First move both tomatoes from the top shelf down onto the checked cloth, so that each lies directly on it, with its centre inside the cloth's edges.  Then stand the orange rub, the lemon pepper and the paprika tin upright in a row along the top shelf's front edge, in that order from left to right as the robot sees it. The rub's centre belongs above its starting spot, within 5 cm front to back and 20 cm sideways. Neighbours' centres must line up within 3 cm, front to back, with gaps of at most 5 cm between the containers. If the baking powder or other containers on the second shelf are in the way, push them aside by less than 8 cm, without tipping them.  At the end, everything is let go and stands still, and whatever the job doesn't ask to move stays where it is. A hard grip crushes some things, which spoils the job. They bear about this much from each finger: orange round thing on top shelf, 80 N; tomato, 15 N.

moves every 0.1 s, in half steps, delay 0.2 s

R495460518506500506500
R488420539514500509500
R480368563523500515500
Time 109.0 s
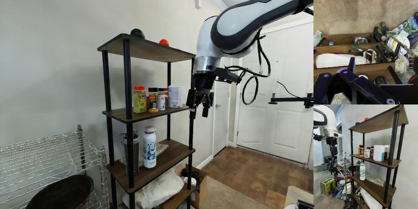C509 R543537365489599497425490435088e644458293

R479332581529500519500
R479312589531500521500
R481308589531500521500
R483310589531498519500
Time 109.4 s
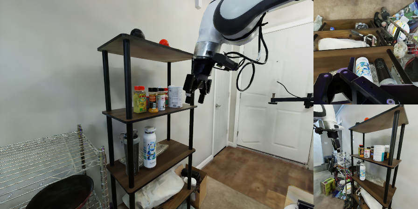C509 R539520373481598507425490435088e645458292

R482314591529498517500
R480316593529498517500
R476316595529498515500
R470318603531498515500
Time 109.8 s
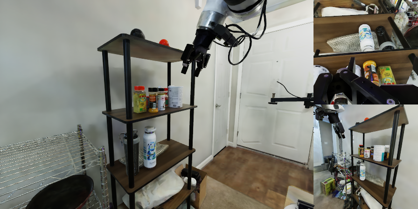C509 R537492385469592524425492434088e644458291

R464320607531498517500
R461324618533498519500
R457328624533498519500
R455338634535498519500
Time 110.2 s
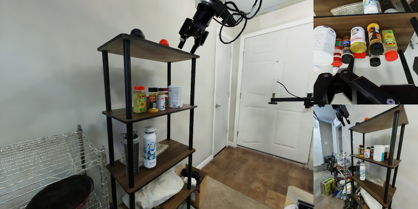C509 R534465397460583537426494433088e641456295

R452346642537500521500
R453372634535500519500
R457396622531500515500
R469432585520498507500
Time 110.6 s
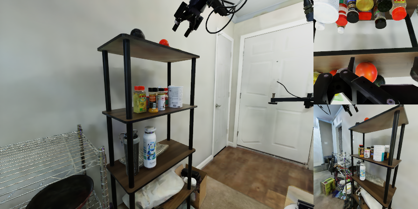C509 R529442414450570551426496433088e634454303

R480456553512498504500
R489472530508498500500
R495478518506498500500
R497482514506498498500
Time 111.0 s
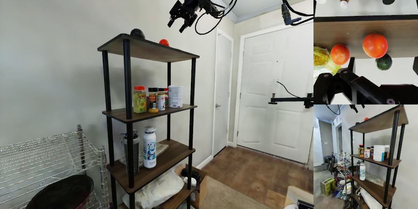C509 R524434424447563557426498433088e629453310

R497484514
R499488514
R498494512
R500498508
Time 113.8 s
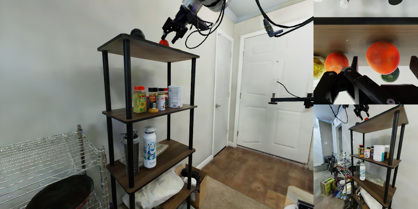C509 R516447436448564557427500432080e623454317

R481498515504500504500
R486488507504500506500
R486486507504500506500
R486488507504500506500
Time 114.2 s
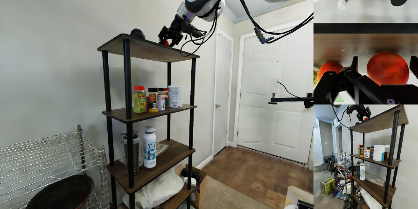C509 R512452440448564557427500432080e620454320

R488492506
R490496506
R492500506
R494502504
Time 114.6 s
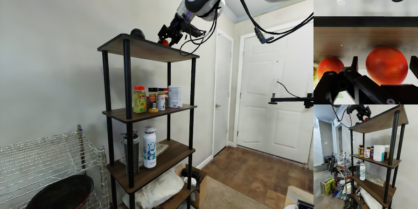C509 R511450441447562558427500432080e620454320

R496502502
hold
hold
hold
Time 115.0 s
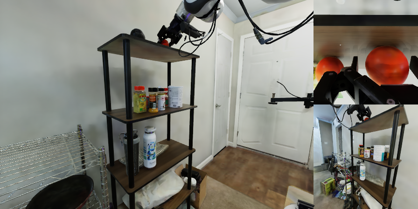C509 R510451441447562558427500432080e619454321

hold
hold
R500500500500500500460
R500500500500500500460
R500500500500500500460
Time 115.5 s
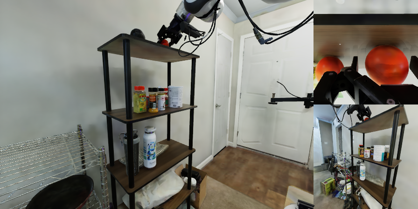C509 R510450441446561558427500432078e619454321

R500500500500500500463
R500500500500500500472
R500502500500500498478
R500502500500500498478
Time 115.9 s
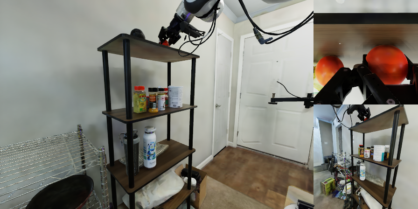C509 R510450441446561558427500432052e619454321

R500502500500500498478
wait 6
R502474500
R502446500
R502424500
R502414500
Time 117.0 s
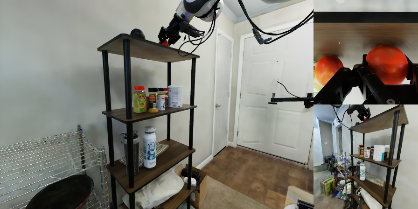C509 R510449441447562558427501432052e619454321

R500436502
R498460504
R498482506
R498492506
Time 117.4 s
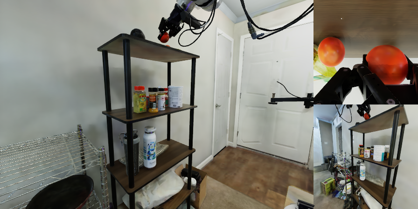C509 R511439440447562558427501432052e617455324

R500494504
R502494500
R504496498
R504498498
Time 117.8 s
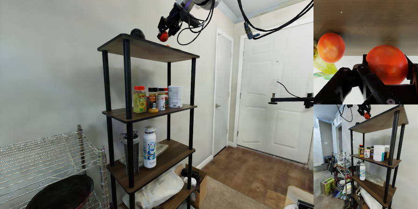C509 R510438442447562558427501432052e616455325

R504500498
R504502498
R504502498
R504502498
R504502498
R504502498
R504502498
R504502498
R504502498
R504502498
R504502498
R504502498
R502502498
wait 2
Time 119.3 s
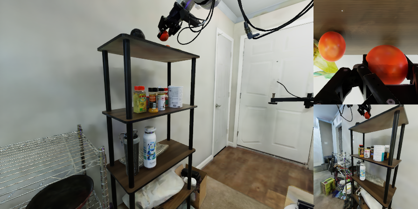C509 R510438442447562558426501432052e616455325

hold
hold
hold
hold
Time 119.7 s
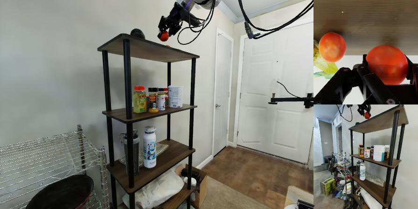C509 R510438441447562558426501432052e616455325

R531500473498500500490
R562502446494502496490
R601508412492504494490
R630512387490504492490
R637544383488504490490
R638576387486504491490
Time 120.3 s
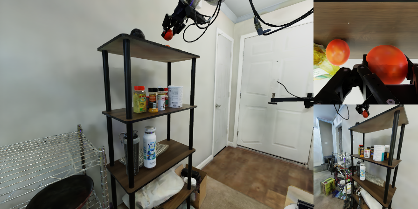C509 R518438435449564557426501433052e621454319

R609628418486504491490
R582666447486504491490
R549694478488504492490
R528700503492504494490
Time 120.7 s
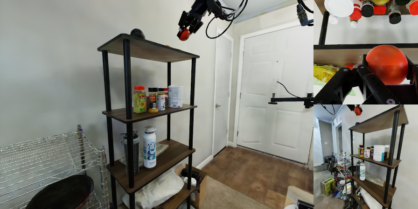C509 R538450419456572553424501435052e635455302

R515698515494504496490
R513694520494504498490
R511686520494504498490
R513682520496504498490
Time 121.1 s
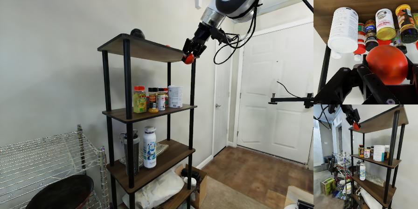C509 R542478419460578549422500437052e640456296

R511678520496504498490
R509678522496504498490
R505680526494504496490
R503682530494504496490
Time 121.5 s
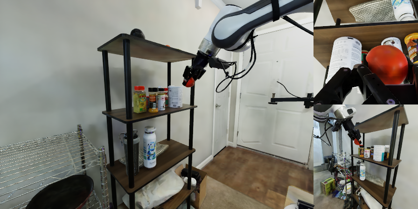C509 R544507420464581546421500438052e639456297

R501682534494504496490
R499684538496504496490
R496684542496504498490
R490684546498504498490
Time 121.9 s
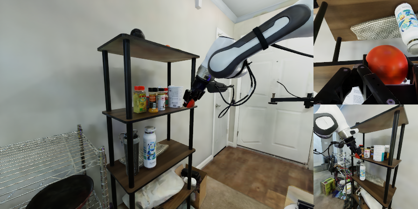C509 R546536422469585542420500440052e634454303

R482684555
R474684563
R463684574
R455684580504500504490
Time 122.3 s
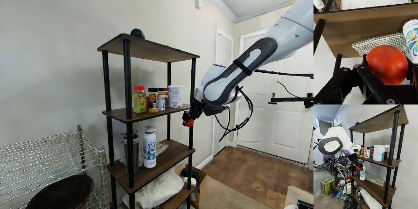C509 R547563425471587540419500441052e623454318

R436676593508498506490
R420670603512494510490
R398648614517490513490
R383628621519484517490
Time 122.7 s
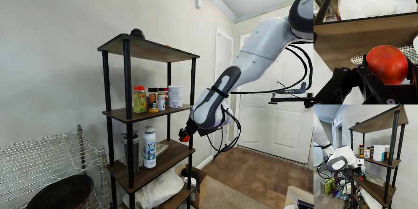C509 R541592433470586541419500441052e606463343

R365592623521478519490
R355564624523474523490
R351540622525470525490
R351526620527470525490
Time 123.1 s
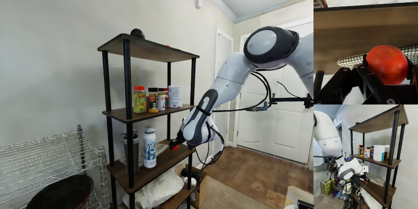C509 R525608446460581543425498434052e599479364

R353520618527470525490
R352520616527470525490
R364530607525472525490
R382546599523476523490
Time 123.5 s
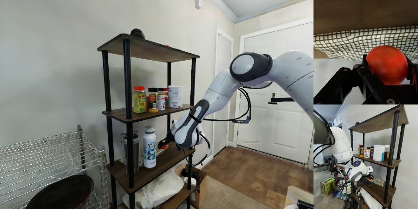C509 R507610457447573543435497424052e598493377

R419566577517486515490
R450580560512492512490
R470562541508496506490
R477536529508498506490
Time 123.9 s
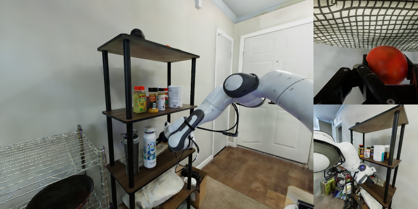C509 R493615466436565541445498417052e599512386

R481512525508498504490
R485500521508498504490
R487500517506498502490
R488502512506498502490
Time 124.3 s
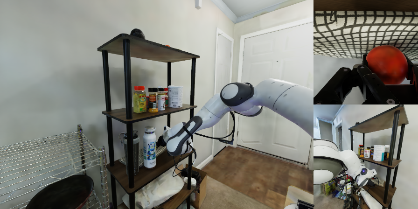C509 R491621469435563542445498417052e599521388

R490506510
R494506506
R496504502
hold
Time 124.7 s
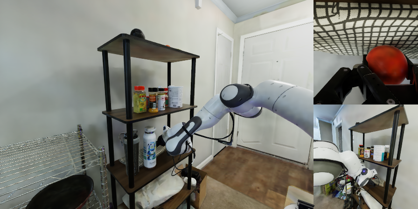C509 R490621470434562542446500416052e599522388

hold
hold
hold
R500498498500500500524
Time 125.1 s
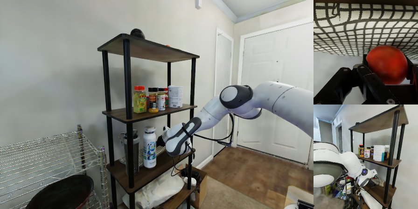C509 R490621471434562543446500416052e598524389

R500498498500500500524
R500498500500500500524
R502500500500500500516
R502500500500500500507
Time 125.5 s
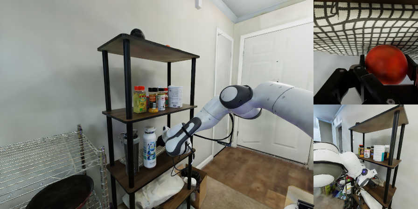C509 R489621471434562543446500416069e598524389

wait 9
R523478479496504494500
R544454460492506488500
R593444432483518483500
R637440413477528477500
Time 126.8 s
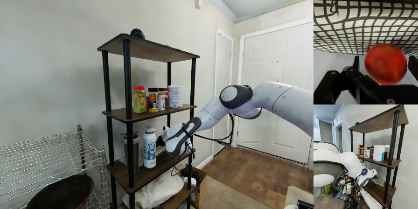C509 R490621470434562543446500416076e598521388

R674444395473538471500
R698448384473546469500
R705436376473548471500
R703422370473546473500
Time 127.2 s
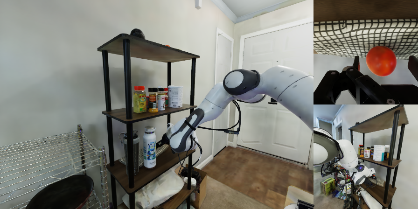C509 R503616462444570544437499422076e598503381

R681388371475540477500
R665366371477532479500
R633336379479524485500
R607318382482516489500
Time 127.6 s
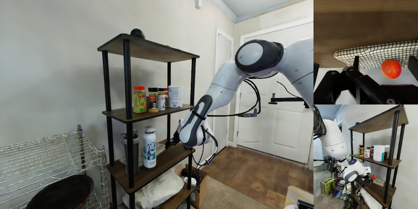C509 R529604448463581546423501436076e599477361

R588308390484512493500
R576306399486510497500
R567306413490510498500
R561308424494510500500
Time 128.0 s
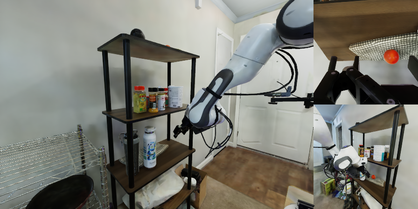C509 R539580438468584544421502439076e608461339

R550310436498510502500
R544312448500510502500
R538314458502512504500
R533314471502512504500
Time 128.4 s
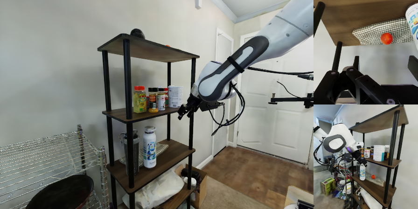C509 R543550431468583545419501441076e623454315

R527312477502512504500
R521312481502510504500
R517314483504510504500
R515314485504510504500
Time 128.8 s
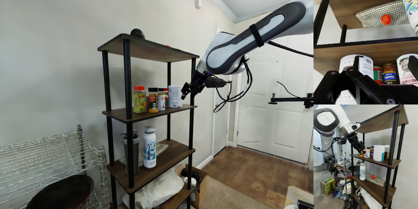C509 R546520428467580550418501443076e633455300

R514316487504512504500
R512316488502512504500
R510316490502512504500
R508316492502510504500
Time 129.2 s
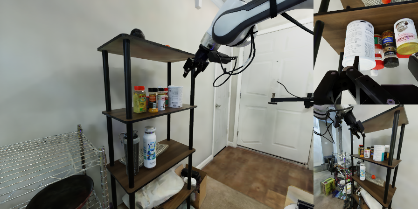C509 R548486427465575557416502446076e637456294

R494320506504512506500
R481324523504514506500
R450348558504516506500
R424370591504518506500
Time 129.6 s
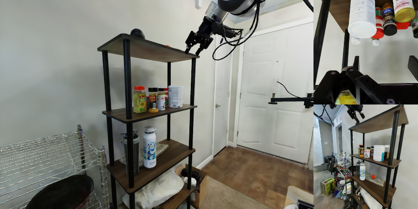C509 R549460426464570562414501449076e635456294

R397412624504520506500
R382442645504520506500
R387470639502518506500
R401480624500516508500
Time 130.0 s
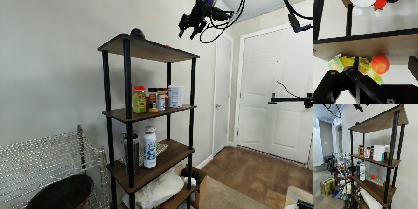C509 R540440436467563570410503456076e627454306

R435486585498510506500
R466484547496506506500
R487486519494504504500
R498488502494504502500
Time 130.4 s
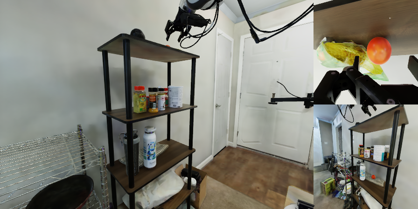C509 R526438453470560574408502461076e616455323

R500494494494504502500
R498500494494504500500
R498504496494504500500
R498504500
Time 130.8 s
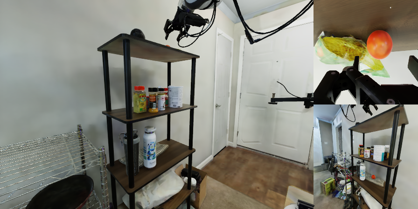C509 R526436454470560574408501462076e614456327

R498504504
R500502504
hold
hold
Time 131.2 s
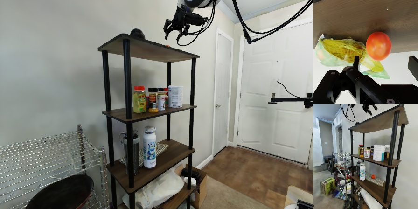C509 R525437454471562573407500463076e614456328

R500500496
R500500496
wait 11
R493520520
R484538543
R473556565
R465566581
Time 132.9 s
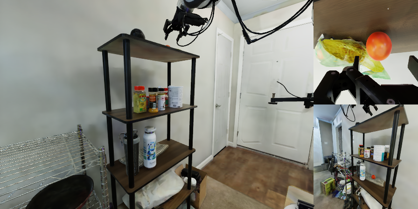C509 R525438455471562573407500463076e613456329

R461560586
R463550584504498504500
R472526561506498506500
R480504541506498506500
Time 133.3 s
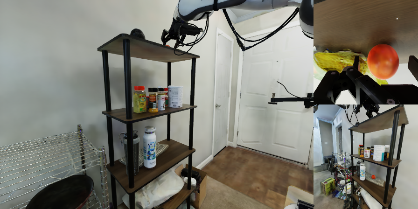C509 R522448463473564572407501464076e611458333

R485490527506498506500
R489484518506500504500
R489484518506500504500
R489488516504498504500
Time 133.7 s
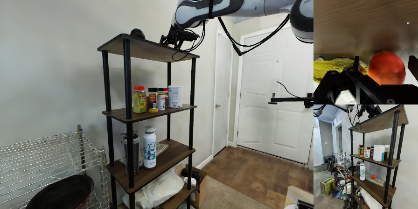C509 R520451467473564572407501464076e609459337

R487494515
R488498512
R492500508
R496500502
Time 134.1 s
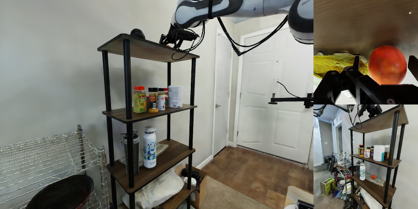C509 R520450469472562573407501464076e609459338

R498498498
R500498496
R502498496
hold
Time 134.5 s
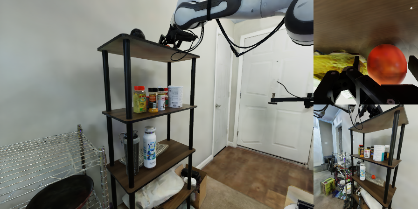C509 R519450470471561574407500464076e608460339

R504502498
R504502498
R502502498
R502502496
R502502496
R502502496
R502502498
hold
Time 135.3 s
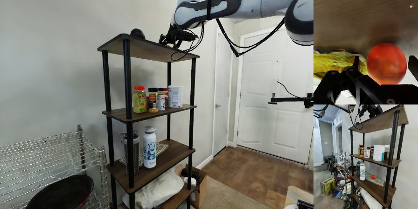C509 R519450470471561573407500463076e608460339

hold
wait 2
R502502498500502500474
R502502498500502500474
R502502498500502500477
